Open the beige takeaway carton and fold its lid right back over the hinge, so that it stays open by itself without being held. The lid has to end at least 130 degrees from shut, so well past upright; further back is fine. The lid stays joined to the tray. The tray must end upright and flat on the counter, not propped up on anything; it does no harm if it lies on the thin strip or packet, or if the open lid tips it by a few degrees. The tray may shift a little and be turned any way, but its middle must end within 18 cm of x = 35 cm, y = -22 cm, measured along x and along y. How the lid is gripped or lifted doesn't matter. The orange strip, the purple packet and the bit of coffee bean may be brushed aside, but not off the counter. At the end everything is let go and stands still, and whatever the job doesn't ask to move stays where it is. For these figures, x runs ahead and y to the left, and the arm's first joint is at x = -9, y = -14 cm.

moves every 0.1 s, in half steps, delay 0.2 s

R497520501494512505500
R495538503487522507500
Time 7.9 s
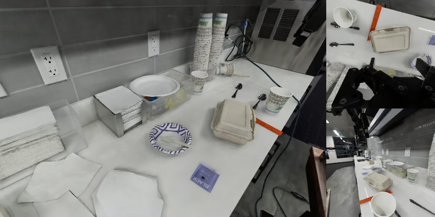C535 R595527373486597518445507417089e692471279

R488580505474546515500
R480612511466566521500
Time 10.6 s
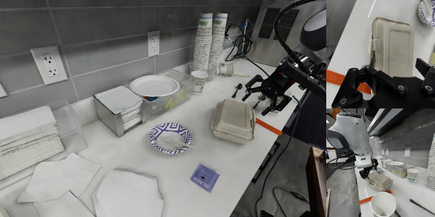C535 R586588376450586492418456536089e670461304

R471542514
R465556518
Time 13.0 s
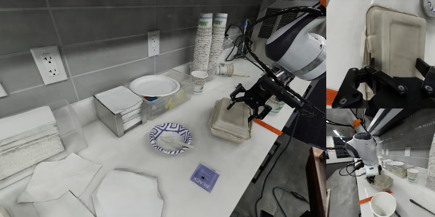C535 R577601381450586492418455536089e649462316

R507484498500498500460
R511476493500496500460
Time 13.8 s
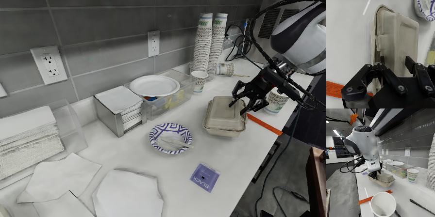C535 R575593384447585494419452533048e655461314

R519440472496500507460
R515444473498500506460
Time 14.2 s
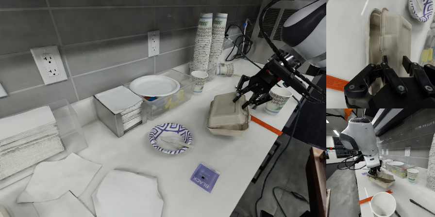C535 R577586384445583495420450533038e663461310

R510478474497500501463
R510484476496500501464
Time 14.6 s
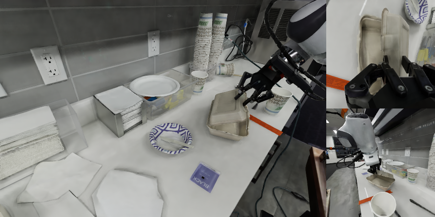C535 R577584384444583495421448533036e665461309

R508488480
R507490485
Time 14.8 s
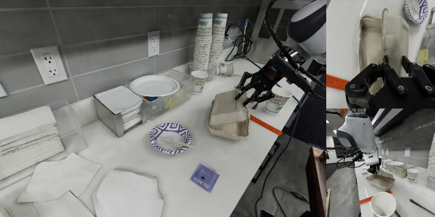C535 R577584383444583494421449533036e666461308

R505492491
R501494498
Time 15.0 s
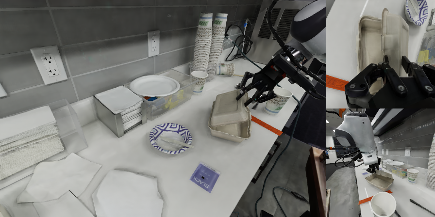C535 R578583381444583494421449534035e667461307

hold
R497502503
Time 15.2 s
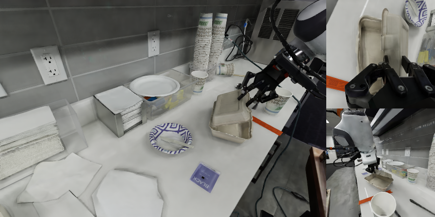C535 R578582381444583494421449534035e668461306

R499504504
R499504504
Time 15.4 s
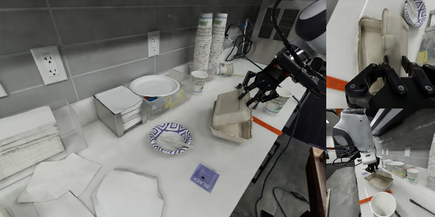C535 R579582380444582494421449534035e669461306

R499504504
R499504504
R499504504
R499504504
R499504504
R495498503499502491490
R494492500497506484490
R488480498491510474490
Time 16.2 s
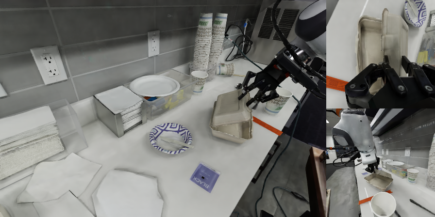C535 R579582380444583493421449534035e669461305

R487468496485514466490
R482460498480518458490
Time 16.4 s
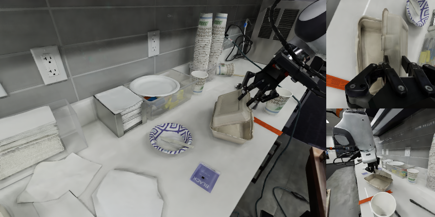C535 R578582380448585493419453535035e668461305

R477458506476520451490
R471460514470520447490
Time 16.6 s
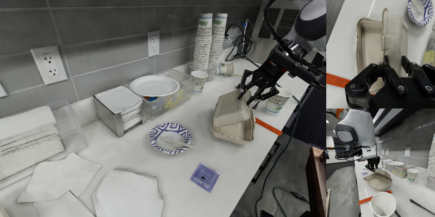C535 R577579378458590491416465541035e666461303

R464466522467520444490
R459478531466520441490
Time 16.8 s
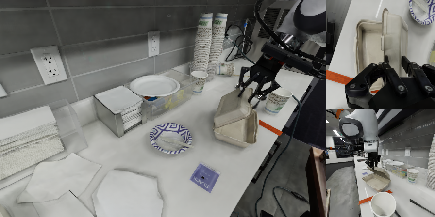C535 R576575377469594486414479546035e663461304

R455486538464520441490
R453496544463518443490
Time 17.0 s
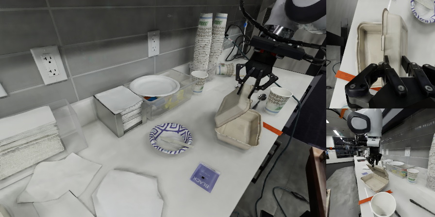C535 R575572377478596481414491551035e659461306

R451502550463516444490
R450508552465512449490
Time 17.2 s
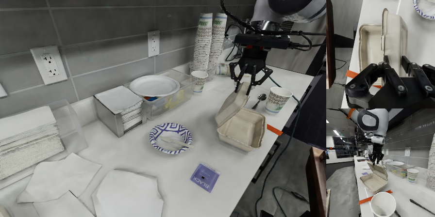C535 R572571379494595471418512556035e649462314

R450512552467510452490
R451512550471508459490
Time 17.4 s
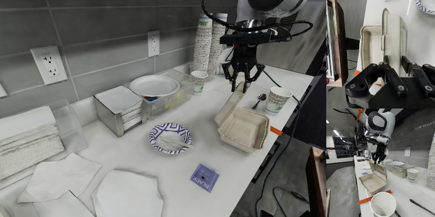C535 R571571380503593464421524557035e642464319

R452512546473504464490
R459510538482502478528
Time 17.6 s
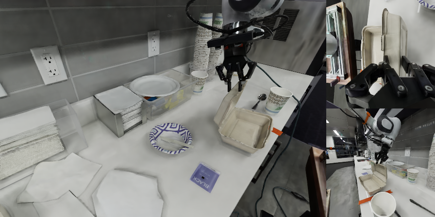C535 R568572383513589456427538556035e633469327

R466506529490500486528
R476512516493498487528
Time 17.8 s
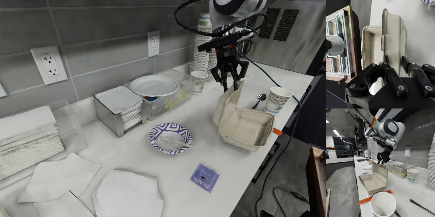C535 R566574386521584449432550554034e625476335

R486514506492496485520
R477524514494494479511
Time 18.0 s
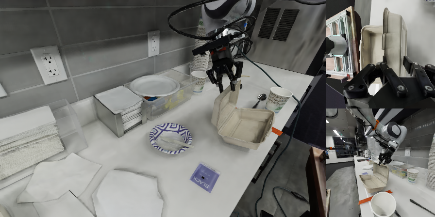C535 R564576387524582448434553553052e621479338

R463536526493492475500
R451556535500488479506
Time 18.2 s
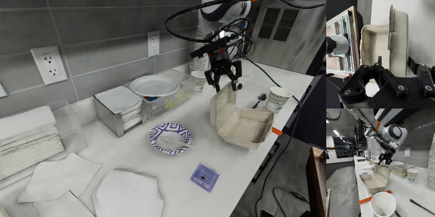C535 R565577387528580446436557552062e618482340

R443572541507486485506
R446586538515484492517
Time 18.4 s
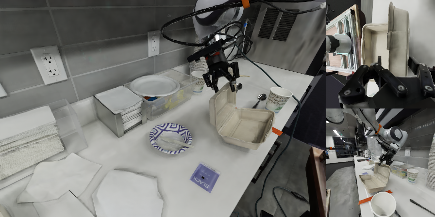C535 R563580389534577446439562550063e614487343

R453590531518484497512
R461592525524486503519
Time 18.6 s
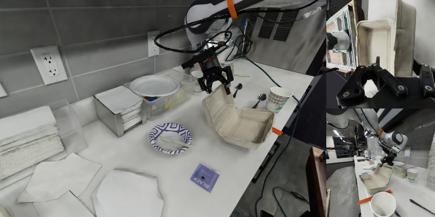C535 R560587391538577449440563549070e610493345

R468590522529486509509
R476574518531488514508
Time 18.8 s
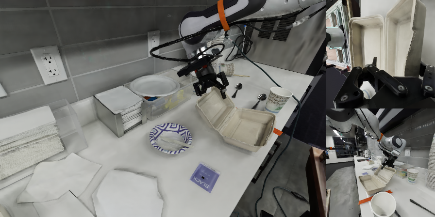C535 R558595393541579454438561550081e607496345

R486560510533488516500
R484532510535492528500
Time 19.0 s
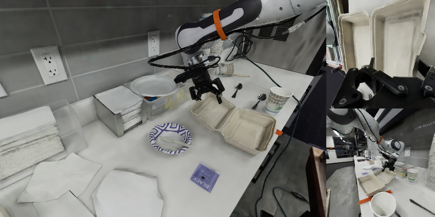C535 R556601395541582460436557552089e606497345

R482508511539494537500
R486482506540498546500
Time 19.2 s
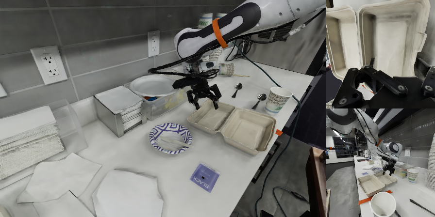C535 R554608397538587468433550554089e605496343

R494466500541498550500
R505434489538498547500
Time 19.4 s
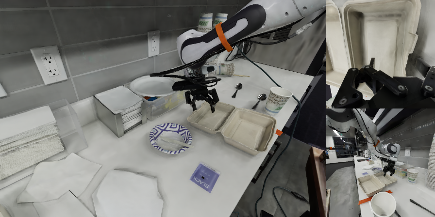C535 R551611399531592477428538558089e607493341

R515408479533498544500
R526376470522498530500
